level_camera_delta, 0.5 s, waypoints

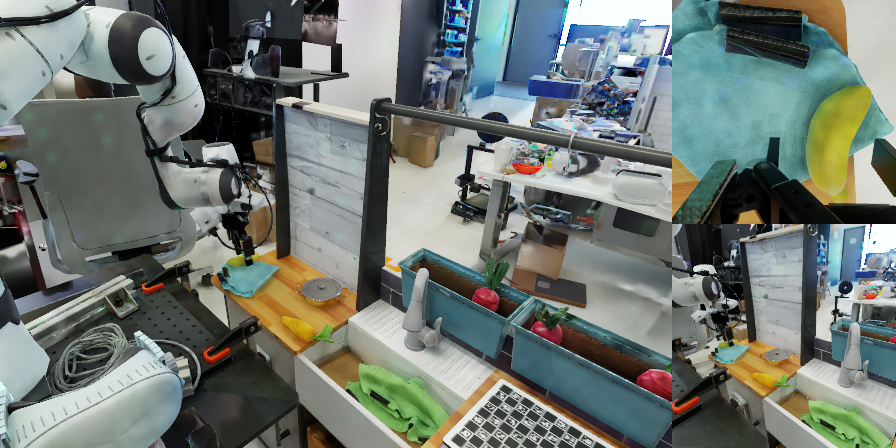R -266 632 1029, 9 100 5, -54 1 84, 66. Camera 663, 0 45 89, 100 0 0

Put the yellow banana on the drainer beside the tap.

R500503502501499500501
